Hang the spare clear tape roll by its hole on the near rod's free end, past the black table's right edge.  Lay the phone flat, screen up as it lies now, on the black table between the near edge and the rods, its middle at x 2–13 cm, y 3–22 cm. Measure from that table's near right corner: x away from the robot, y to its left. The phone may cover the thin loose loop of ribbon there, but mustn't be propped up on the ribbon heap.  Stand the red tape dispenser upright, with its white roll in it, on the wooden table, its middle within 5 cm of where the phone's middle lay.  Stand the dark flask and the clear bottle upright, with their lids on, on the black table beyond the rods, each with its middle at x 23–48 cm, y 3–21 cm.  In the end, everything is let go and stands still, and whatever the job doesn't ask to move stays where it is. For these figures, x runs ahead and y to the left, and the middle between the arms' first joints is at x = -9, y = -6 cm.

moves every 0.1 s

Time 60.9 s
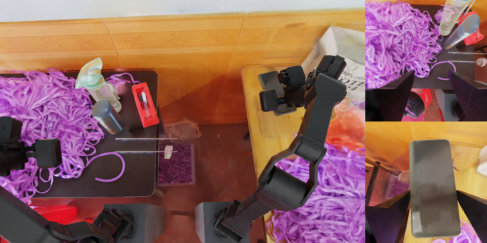C569 R582673338489589544598501522072 L412642289500589545600498504056

R466467465500495500490
R465467465500495500490
R464467465500495500490
R465467465501495500490
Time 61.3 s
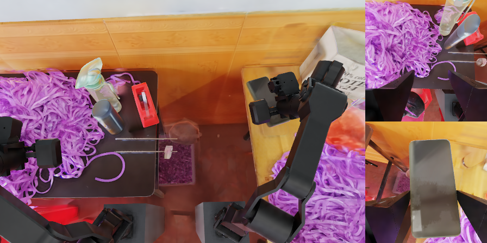C569 R568659324486589543596502529072 L412642289500589545600498504056

R465467465501495500490
R468470468500495500490
R472473471500496500490
R484484484
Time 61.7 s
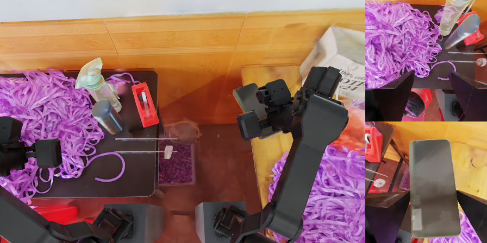C569 R556648312483589542594502534072 L412642289500589545600498504056

R495494494
hold
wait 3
R498501502500499499490
R492503505500497500490
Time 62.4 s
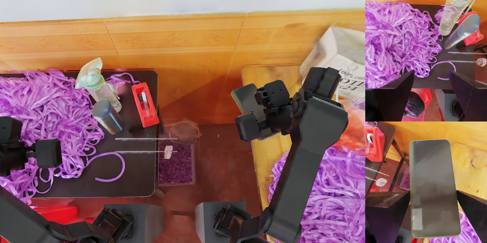C569 R555647312483589542593501536072 L412642289500589545600498504056

R483507510500493500490
R474512513500490500490
R465516515500487500490
R456519516500485500490
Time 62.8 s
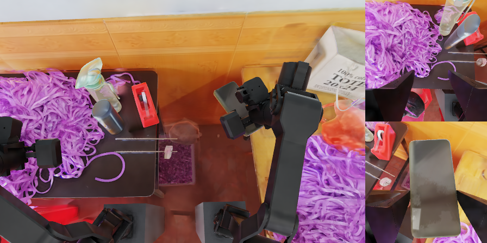C569 R543652317477589539587501550072 L412642289500589545600498504056

R448521515500483500490
R440523511500481500490
R433525505500479500490
R429527498500478500490
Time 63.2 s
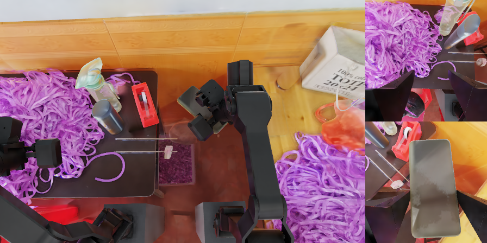C569 R518662320467589531570501571072 L412642289500589545600498504056

R427529490499478500490
R426529481500478500490
R428529473500478500490
R431528466500478500490
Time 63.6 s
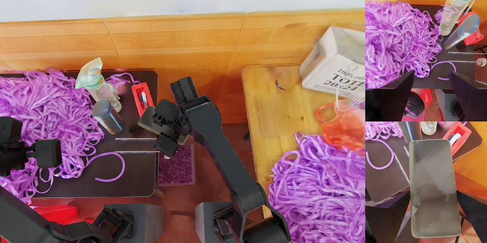C569 R489673312459589520544501590072 L412642289500589545600498504056

R437527460500478500490
R445525457500480500490
R453524455500482500490
R461520457500484500490
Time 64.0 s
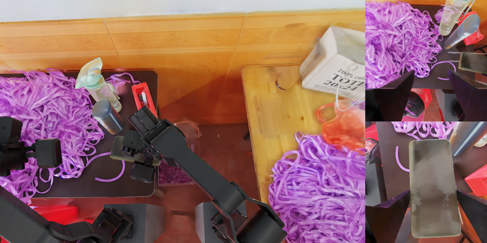C569 R468683294455589508518501598072 L412642289500589545600498504056

R469517460500486500490
R477514466500489500490
R485511475500492500490
R492507486500495500490
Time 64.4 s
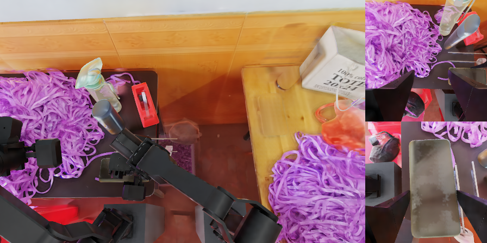C569 R459688282454589501504501600072 L412642289500589545600498504056

R497503494
hold
hold
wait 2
R500506500
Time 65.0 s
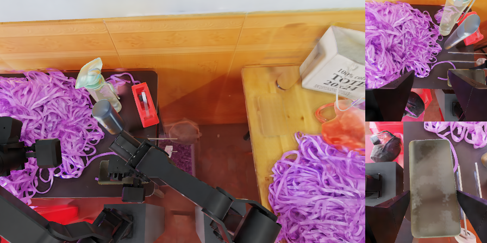C569 R459689281454589501503501600072 L412642289500589545600498504056

R500512500
R500516501
R500515500
R500514500
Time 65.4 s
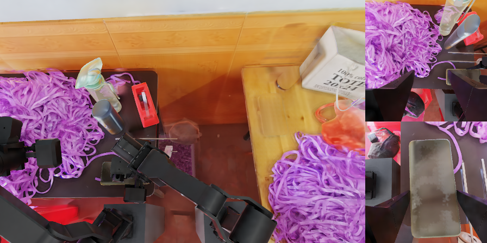C569 R459694281454589501503501600072 L412642289500589545600498504056

R500514500
R500514500
R500515500
R500515500
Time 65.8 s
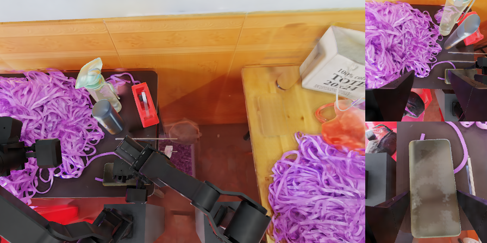C569 R459700281454589501503501600072 L412642289500589545600498504056

R499510500
R500508500
R500506501
R500505501
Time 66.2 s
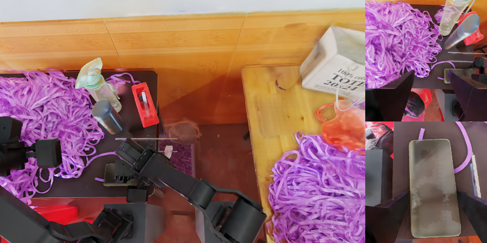C569 R459702281454589501503500600072 L412642289500589545600498504056

R501503500
R501503499500500499514
R501503499500500499514
R501503499499500499511
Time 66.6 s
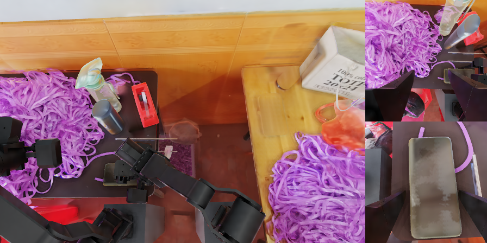C569 R459703281454589501503500600087 L412642289500589545600498504056

hold
hold
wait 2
R503489502500501500500
R505477504500503500500
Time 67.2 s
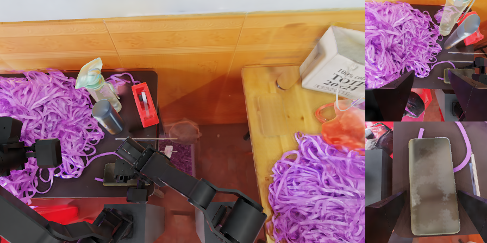C569 R460701282454589501504501600085 L412642289500589545600498504056

R510471517501510500500
R514472527500516499500
R518473533499520499500
R518473532499520499500
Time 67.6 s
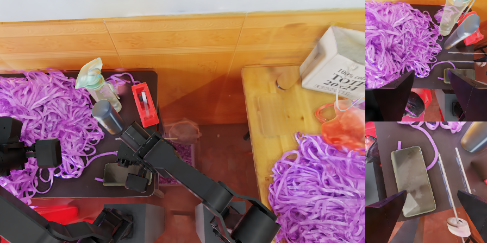C569 R465690292457590510526501597085 L412642289500589545600498504056

R519473533500520500500
R519473533500520500500
R519473533500520500500
R518472534500520499500
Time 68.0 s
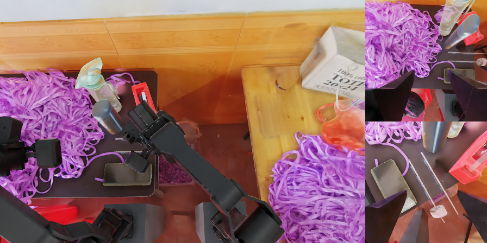C569 R473679306462590522551501586085 L412642289500589545600498504056

R519471535500521500500
R520472535500520500500
R520472535500520500500
R520470535500520500500
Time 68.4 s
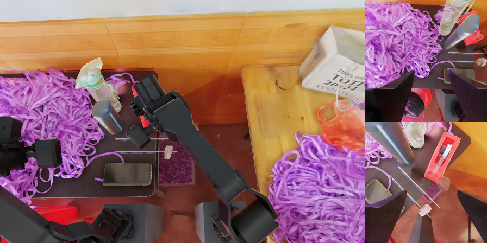C569 R481668320470590531573500568085 L412642289500589545600498504056

R518472532501519501500
R517476529501517501500
R510487517500509500500
R503495506
